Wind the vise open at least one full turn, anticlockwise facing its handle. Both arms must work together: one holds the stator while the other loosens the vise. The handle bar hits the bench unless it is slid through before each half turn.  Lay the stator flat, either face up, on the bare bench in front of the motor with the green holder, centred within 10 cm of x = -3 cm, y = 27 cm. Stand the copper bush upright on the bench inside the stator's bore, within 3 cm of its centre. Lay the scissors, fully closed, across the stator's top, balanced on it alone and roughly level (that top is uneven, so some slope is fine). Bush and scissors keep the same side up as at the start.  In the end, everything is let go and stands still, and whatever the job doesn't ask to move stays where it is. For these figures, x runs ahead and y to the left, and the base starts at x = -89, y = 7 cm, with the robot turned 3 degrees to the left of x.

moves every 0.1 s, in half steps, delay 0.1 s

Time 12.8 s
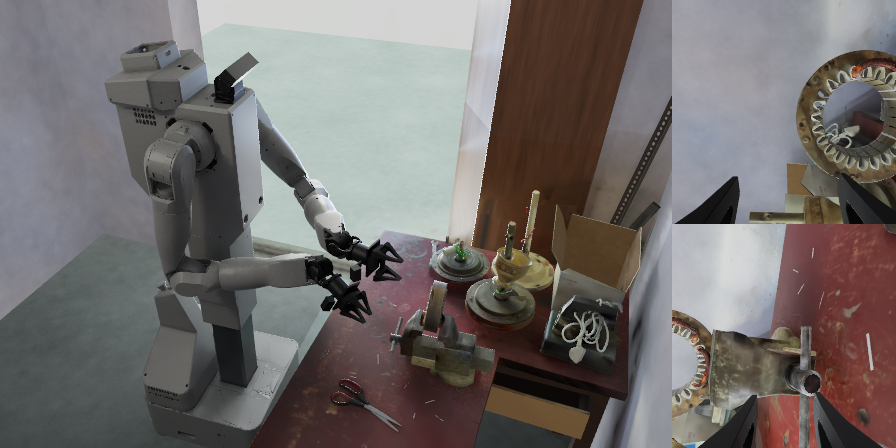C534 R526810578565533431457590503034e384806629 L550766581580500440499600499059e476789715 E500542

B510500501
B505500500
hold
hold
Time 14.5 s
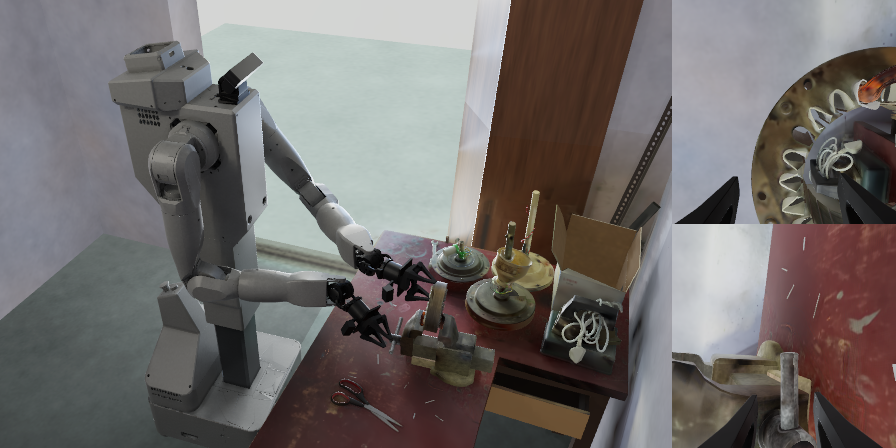C534 R541824565563533429458591505034e399806622 L572774567579501439499600501059e481784698 E500542

R512504486 L510494484
R509500489 L506492487
R510500491 L508494487e512488492
R509504489 L510494486e516484491
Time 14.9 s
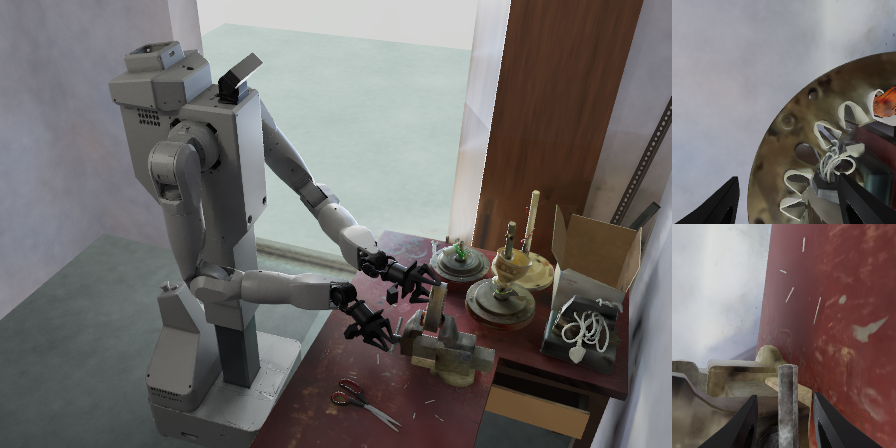C534 R543825563563533429458591505034e402806621 L574774565579501439499600500059e482782695 E500542

R510502486 L512490486
R510502486 L513492489
R509502489 L509498489
R506500492 L503496491
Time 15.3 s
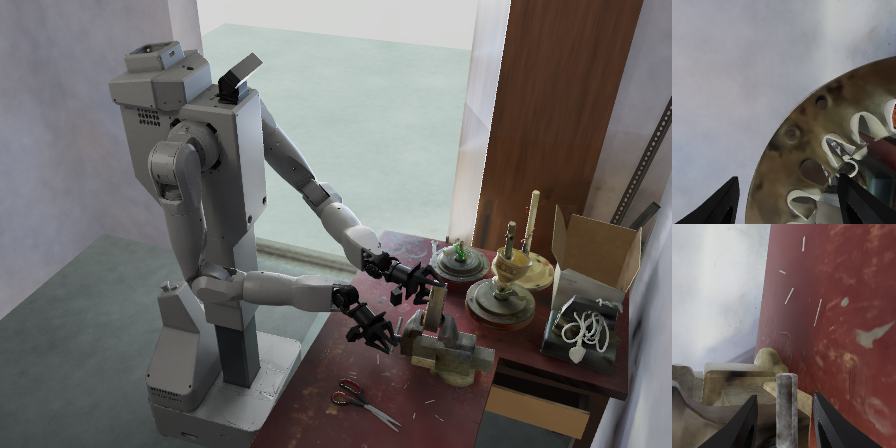C534 R544826561562533429458591505034e403805620 L577773563579501439499600501059e484780693 E500542

R503498495 L499494492
L498492494
R501498496 L498494494
L499496496
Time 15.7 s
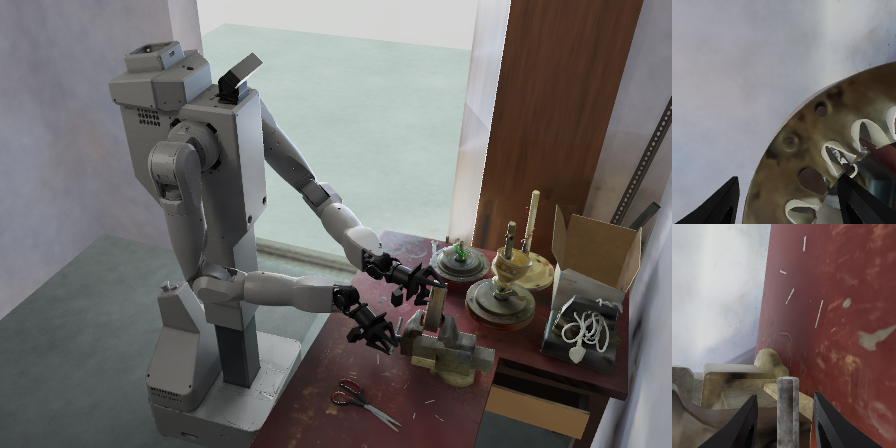C534 R545826561563533429458591505034e404805620 L577773562579501439499600500059e484779692 E500542

hold
hold
hold
hold
R502502499500500500472 L498498501500502500460
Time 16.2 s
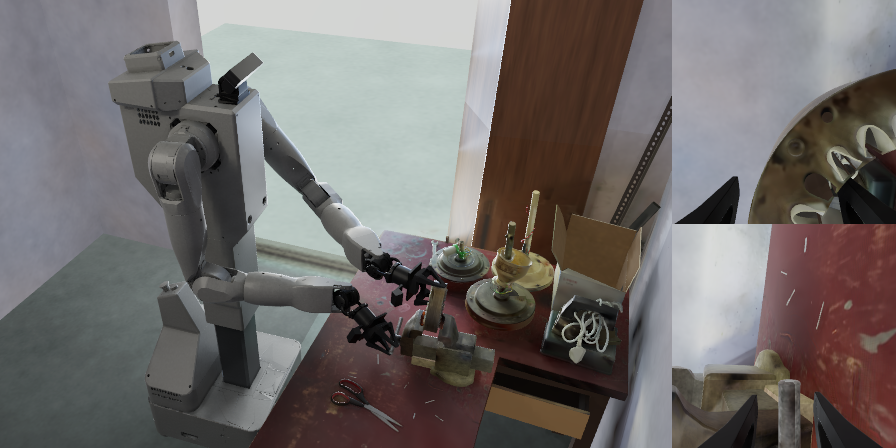C534 R545826561563533429458591505034e404805619 L577773562579501439499600500059e484779692 E500542

R506504498500500500472 L496496501500502500460
R504504501500500500485 L499498503500500500460
R504498501499500498495 L499496503501500497464
R497496470500500500495 L498496501501500497464
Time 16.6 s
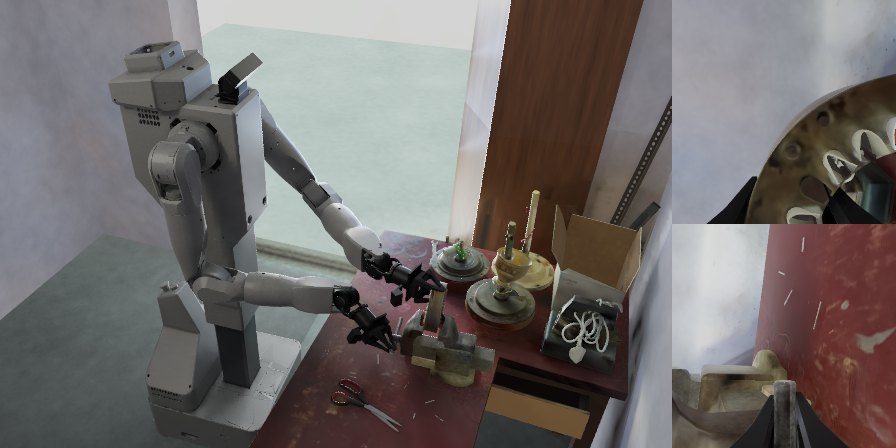C534 R545827561562533429458591505013e404805619 L576773562578502438498600500037e484779692 E500542

R489494440500500500495 L498496501501500497464
R490494442 L498494501
R487486435494500500490 L498494501
R489482434488498502490 L497494499
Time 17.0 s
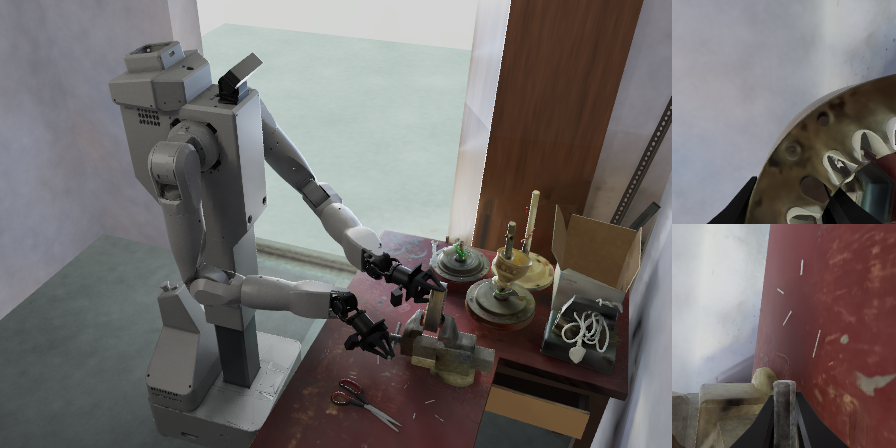C534 R542826553562533429458590505013e402805616 L576773562578502438498600500037e484779692 E500542

R493486454490498501490 L497494499e513492506
R499472471476498504490 L497494499e513492506
R505460490464498505490 L499492498
R506454500458498505490 L500494500
